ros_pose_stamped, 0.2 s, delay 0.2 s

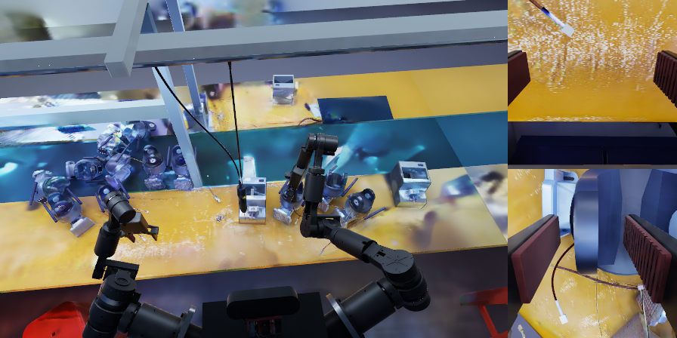R 502 -186 158, -4 11 -99, 83 -55 -10, 48. L 368 471 108, -1 1 -100, 0 -100 -1, 86. Camera -151 13 1350, 56 -3 -83, -8 -100 -2
right_pose: {position: {x: 0.5019, y: -0.1857, z: 0.1583}, orientation: {x: -0.879, y: -0.472, z: -0.008, w: 0.060}}
right_gripper: {position: 0.0481}
left_pose: {position: {x: 0.3679, y: 0.4713, z: 0.1075}, orientation: {x: -1.000, y: -0.001, z: 0.006, w: 0.007}}
left_gripper: {position: 0.0856}

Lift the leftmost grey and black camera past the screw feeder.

right_pose: {position: {x: 0.5038, y: -0.1862, z: 0.1588}, orientation: {x: -0.880, y: -0.471, z: -0.010, w: 0.058}}
right_gripper: {position: 0.0000}
left_pose: {position: {x: 0.3679, y: 0.4713, z: 0.1076}, orientation: {x: -1.000, y: -0.001, z: 0.006, w: 0.006}}
